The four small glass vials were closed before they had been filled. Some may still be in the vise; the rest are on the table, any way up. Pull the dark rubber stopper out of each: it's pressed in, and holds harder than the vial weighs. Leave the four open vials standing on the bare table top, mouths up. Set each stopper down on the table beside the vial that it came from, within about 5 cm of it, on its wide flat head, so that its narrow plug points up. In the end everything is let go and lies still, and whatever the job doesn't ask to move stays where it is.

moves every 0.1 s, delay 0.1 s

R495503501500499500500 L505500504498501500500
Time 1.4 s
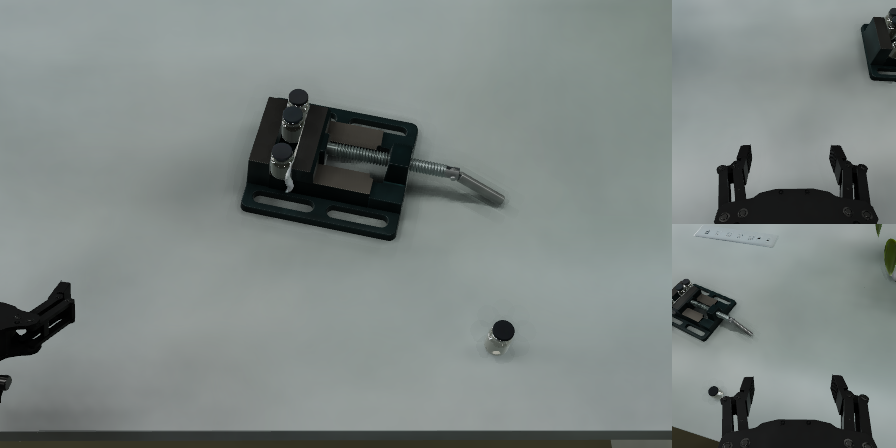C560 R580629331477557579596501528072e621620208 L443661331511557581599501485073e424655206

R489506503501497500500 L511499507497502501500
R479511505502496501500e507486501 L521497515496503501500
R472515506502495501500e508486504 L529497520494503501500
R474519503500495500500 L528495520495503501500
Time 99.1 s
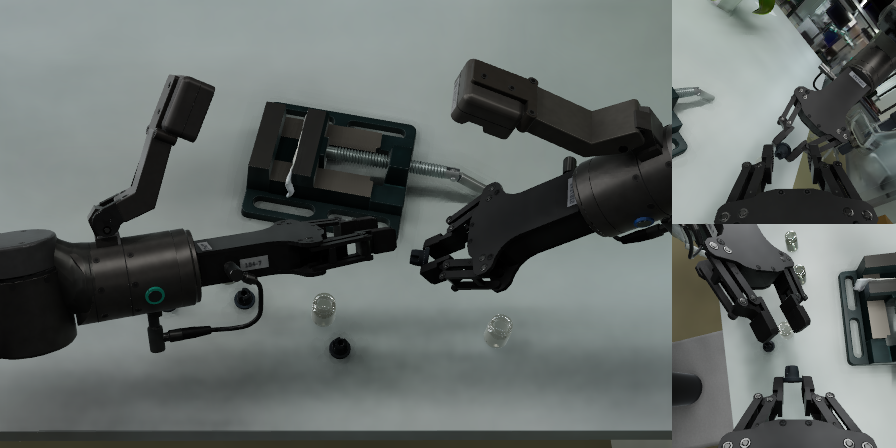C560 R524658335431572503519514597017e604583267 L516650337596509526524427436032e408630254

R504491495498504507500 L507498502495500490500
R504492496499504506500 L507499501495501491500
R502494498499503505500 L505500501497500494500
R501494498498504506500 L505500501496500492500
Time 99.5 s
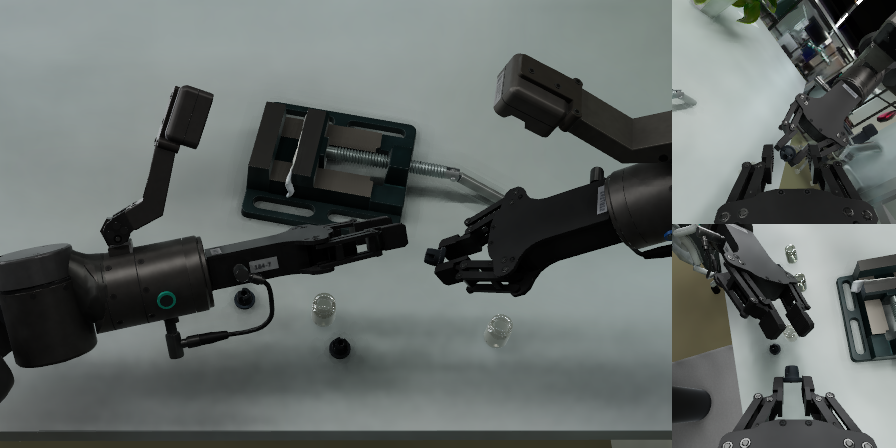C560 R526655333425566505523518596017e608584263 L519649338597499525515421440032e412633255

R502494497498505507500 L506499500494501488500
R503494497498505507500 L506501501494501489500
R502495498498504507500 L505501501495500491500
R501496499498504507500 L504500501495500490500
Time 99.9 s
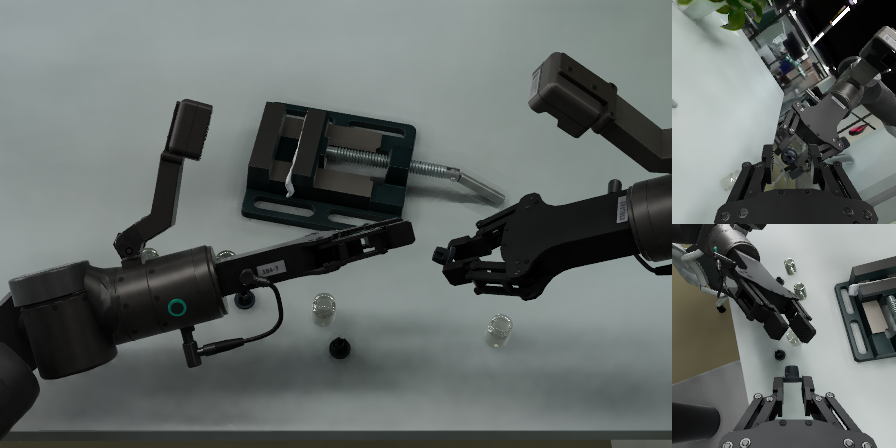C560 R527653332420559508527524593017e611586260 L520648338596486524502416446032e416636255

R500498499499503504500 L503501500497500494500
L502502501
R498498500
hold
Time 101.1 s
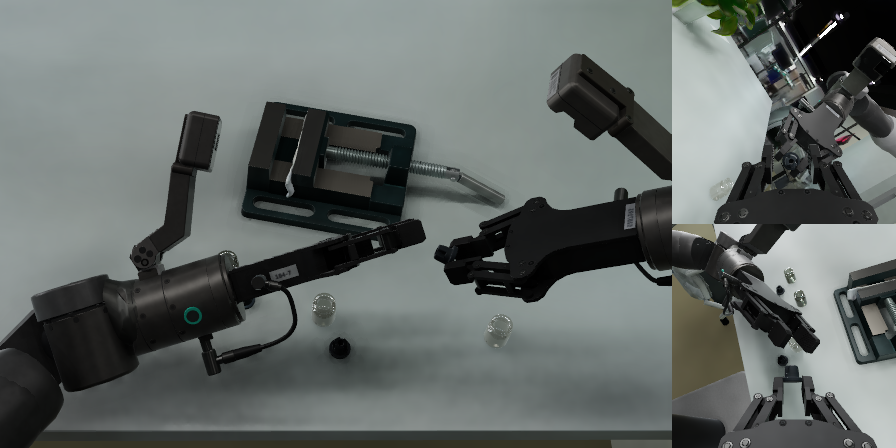C560 R527653332418556510529526592017e612587258 L524649337595482525497415448032e420638255

L511503492
L507503494
L504502497500500500475
L503501497500500500475
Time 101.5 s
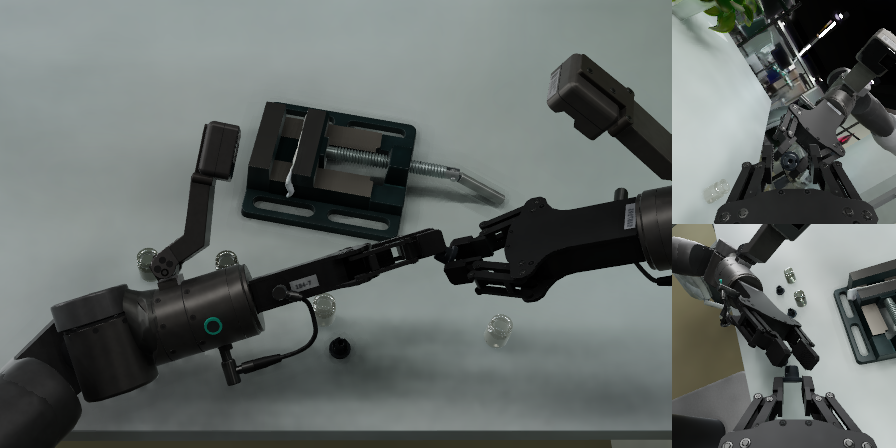C560 R527653332418556510529526592017e612587258 L526649336595482525497415448028e421639254

L502501497500501500485
L501501497
R501500501500500500514 L501501497
R501500501500500500512 L501500498
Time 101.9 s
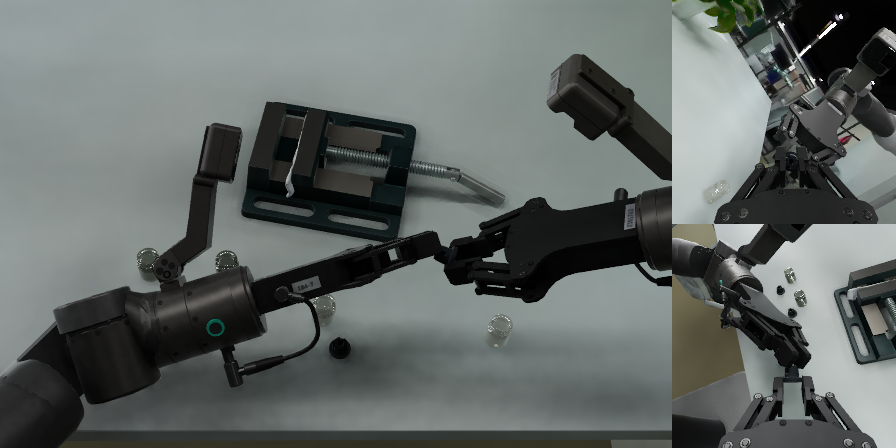C560 R527653332418556510529526592020e613587258 L527649336595482525497415448011e421639254

R503501499500500500508 L500500499
R504501498 L499499500
R513502495 L498502500501500503500
R521504493 L498504500503500506500
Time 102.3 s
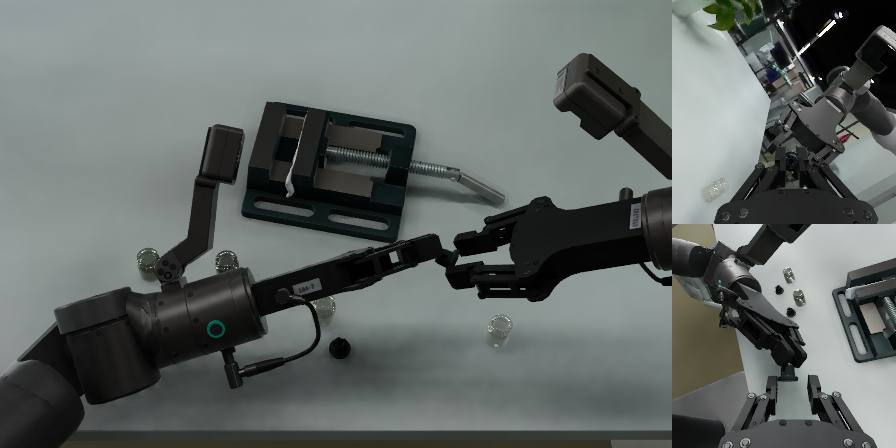C560 R529653331418556510529526592029e614587257 L527650335595483524498415448011e420638254

R530504494 L500510498505500512500
R535503495 L503514496507501517500
R533503498 L506515493508501518500
R526502499 L507515493509501518500
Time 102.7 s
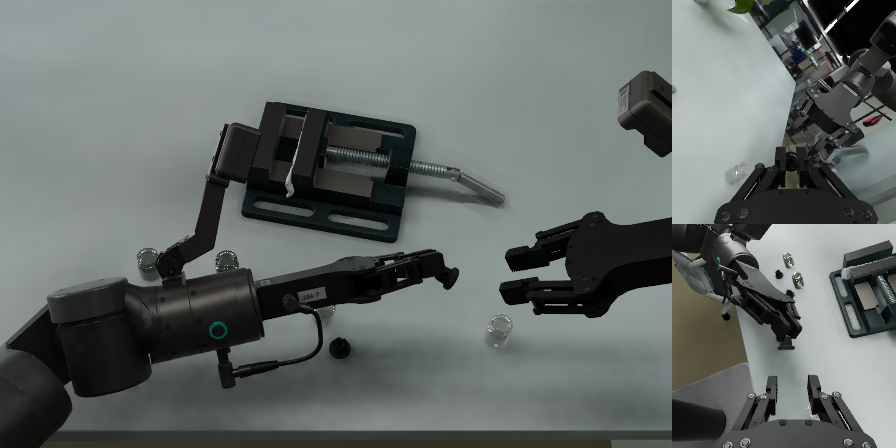C560 R539654329418556509528526592029e616587254 L528655334597499523513420442011e417636255

R518501500 L508515492508502517500
R515501500 L508515493508502517500
R510500500 L509515493508501518500e499497503
R507501500 L508515492508501518500e501498503
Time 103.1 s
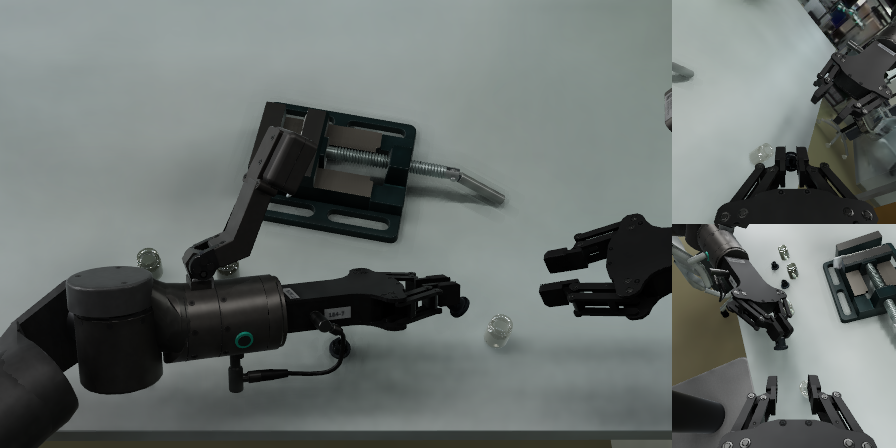C560 R546654329418556510529526592029e617587252 L532664330594526523534435432011e415633257

R503500500 L509511493508501517500
R502500500 L509511493508502517500
L509508493508502517500
L508508494508502518500
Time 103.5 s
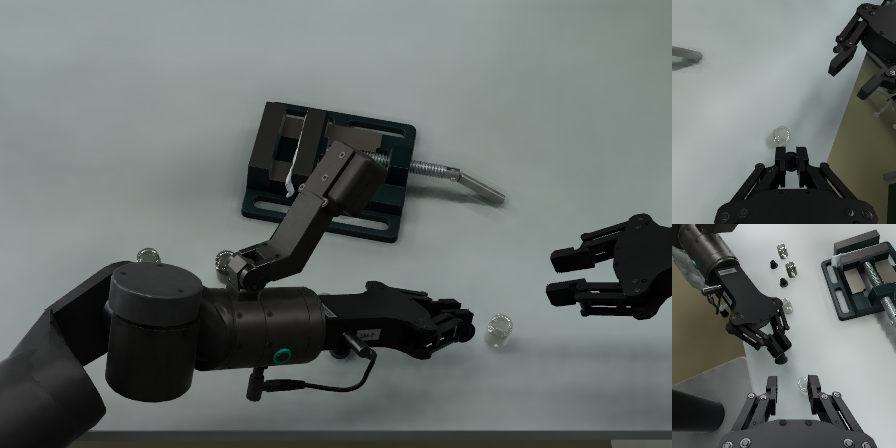C560 R547654329418556510529526592029e618587252 L534670328585547525548453426011e417631260

L508508495509502517500
L507508496509502517500
L505510495508502518500
L505508496508501516500
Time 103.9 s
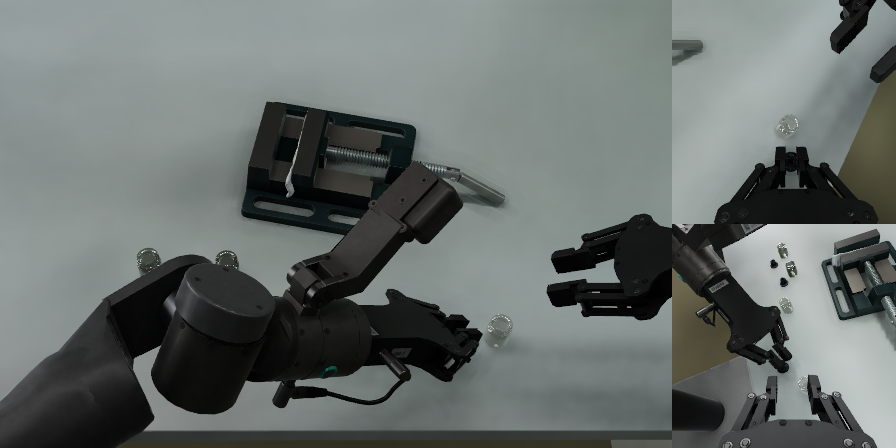C560 R547654329418556510529526592029e618587252 L536675326570564530556476421011e421629263

L504505498505501510500e512502503
L503505498504501508500
L501506500504500509500
L502508498504501510500
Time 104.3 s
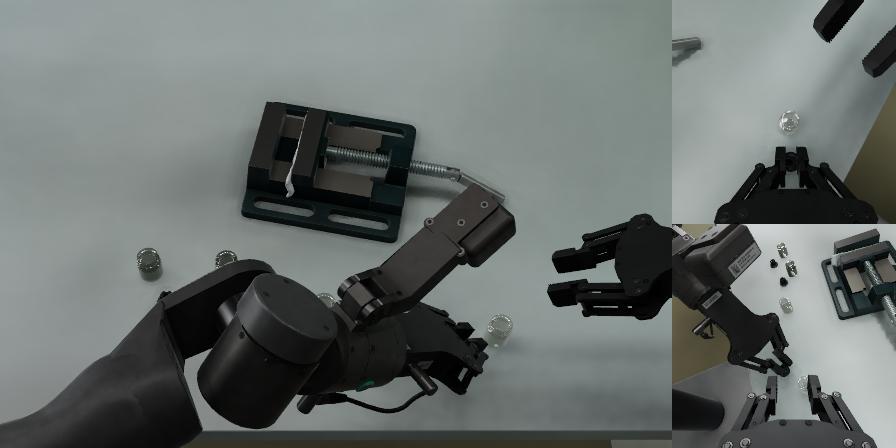C560 R547654329418556510529526592029e618587252 L537677326562571534558488419011e425629265

L502505500503501507500
L501505501502500506500
L499507502503500506500
L501504500502500503500
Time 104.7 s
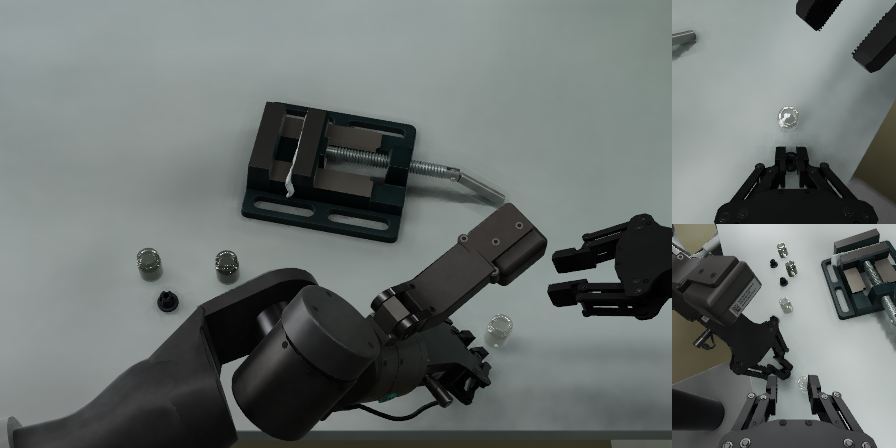C560 R547654329418556510529526592029e618587252 L538679326554576536558498418011e429629267

L499503501
L499502501500500501519e499495504
L499502500500500500519e499494504
L498500502500500500514
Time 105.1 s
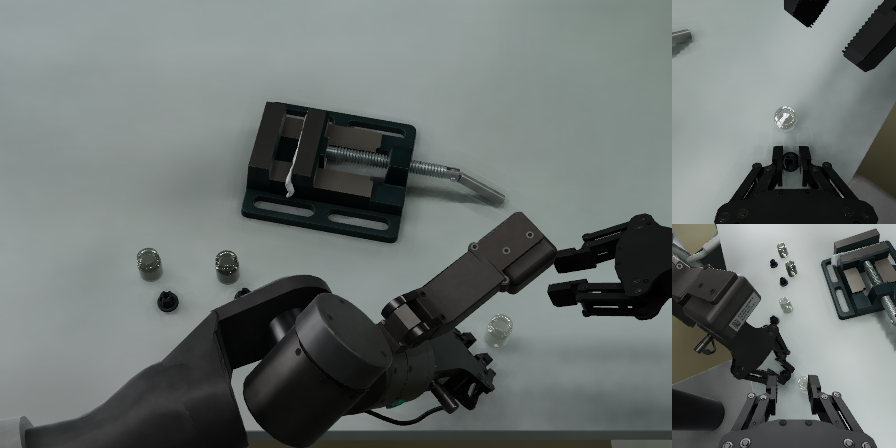C560 R547654329418556510529526592029e618587252 L538680325553577536557499418026e430628268

L497500502
L498500502
L498501502
L499500502
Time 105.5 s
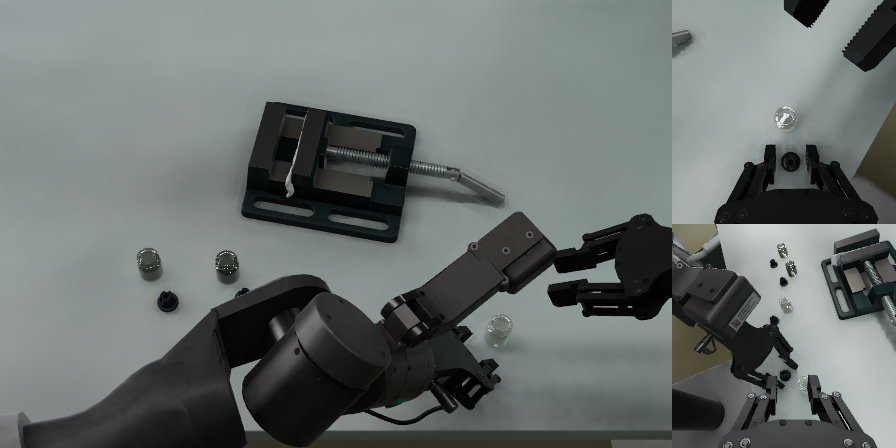C560 R547654329418556510529526592029e618587252 L538681325553577536557499418029e429627268

L499500501
hold
hold
hold
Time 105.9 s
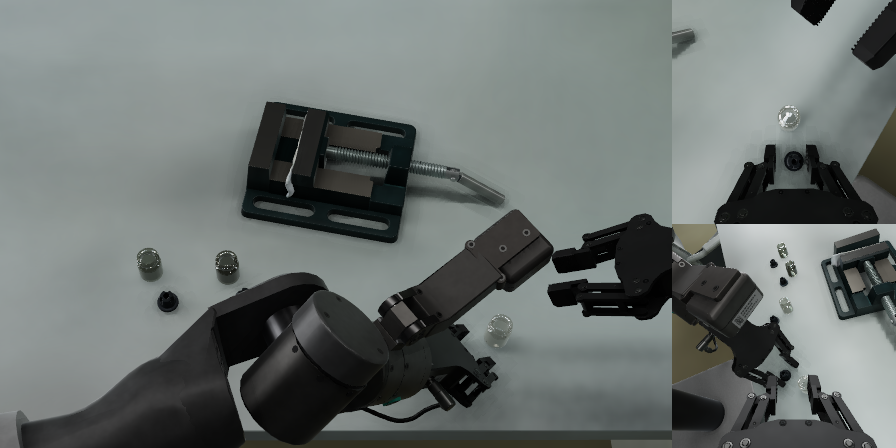C560 R547654329418556510529526592029e618587252 L537681326553577536557499418029e429627268

hold
L500497499
L499494499
L498487499
L497483499
L494474497
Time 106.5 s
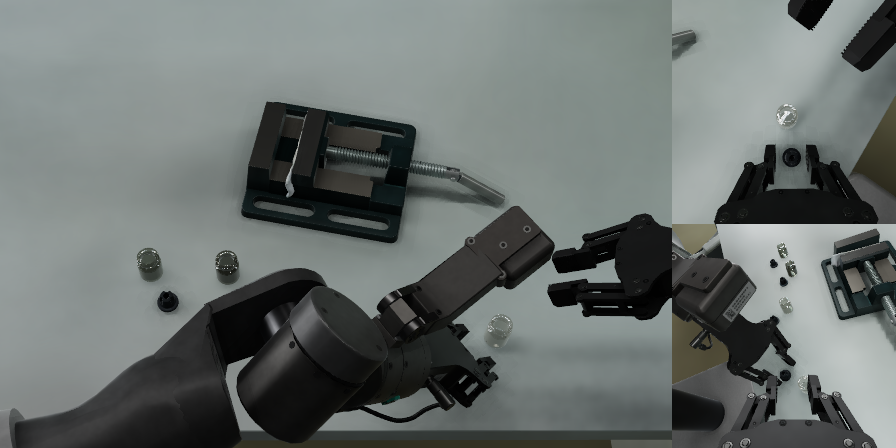C560 R547654329418556510529526592029e618587252 L537677325553577536557499418029e428626268

L490467495
L487458493e485486505
L485455491e483482506
L490470496
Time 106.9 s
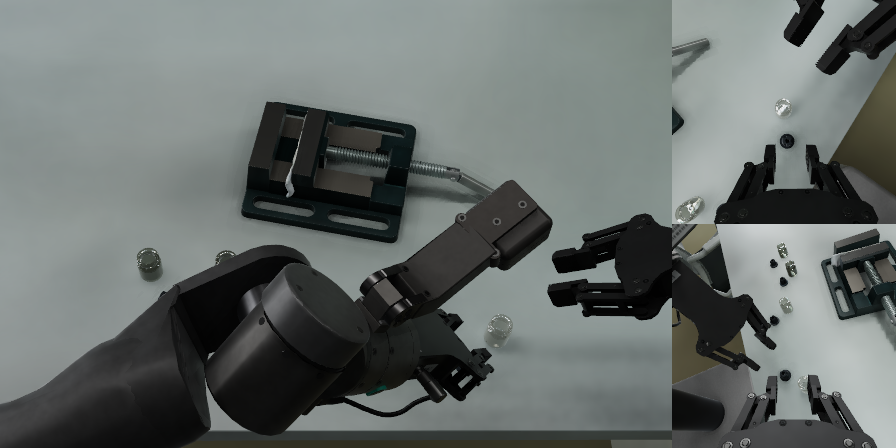C560 R547654329418556510529526592029e618587252 L533665322553577535558498418029e424624269

L497489500
hold
hold
hold
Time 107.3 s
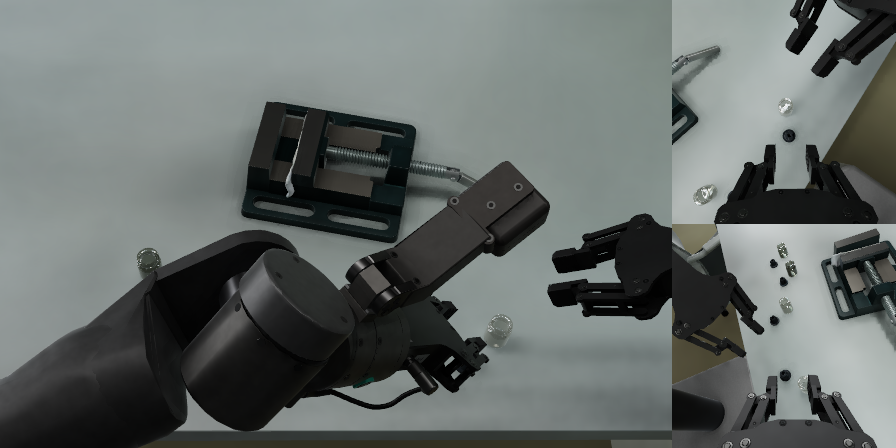C560 R547654329418556510529526592029e618587252 L531659321553577536558499418029e422621270

hold
hold
hold
hold
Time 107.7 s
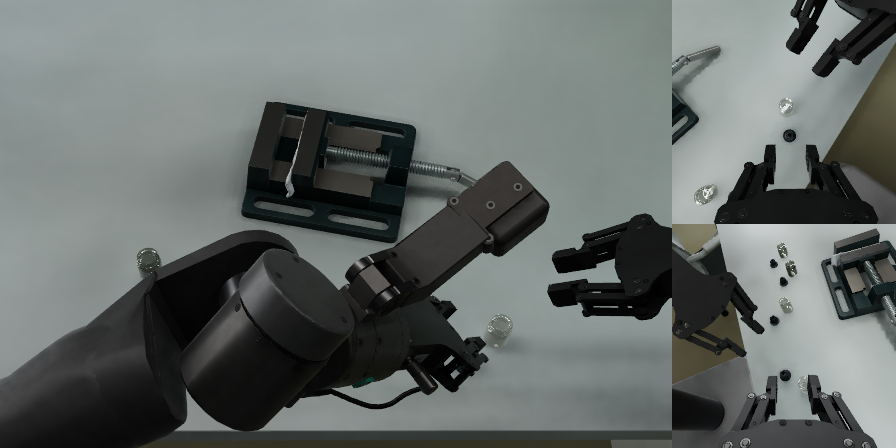C560 R547654329418556510529526592029e618587252 L531660321553577536558499418029e422621270

hold
hold
hold
hold
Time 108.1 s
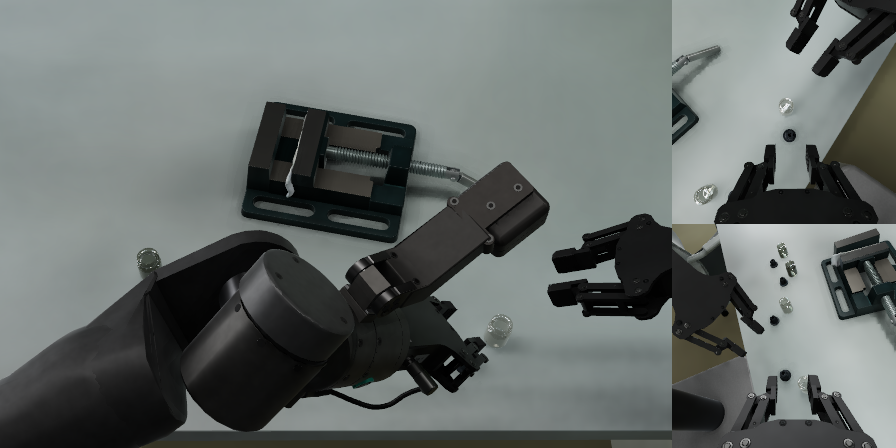C560 R547654329418556510529526592029e618587252 L531660321553577536557499418029e422621270

hold
hold
hold
hold
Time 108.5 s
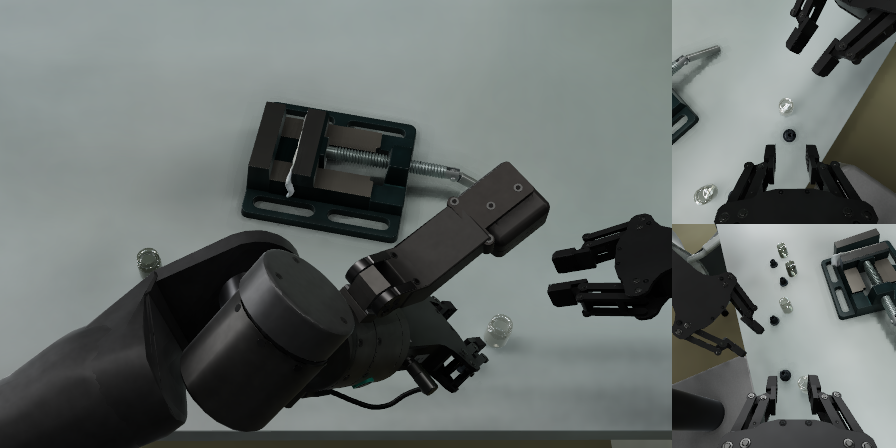C560 R547654329418556510529526592029e618587252 L531660321553577536557499418029e422621270

done
